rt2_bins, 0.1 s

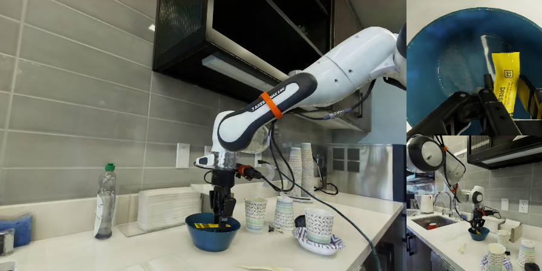R 664 75 70, 0 3 -100, -94 33 1, 27. Camera 232 538 287, 76 -65 8, -66 -75 7

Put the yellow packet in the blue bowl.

0 128 128 125 128 127 128 255
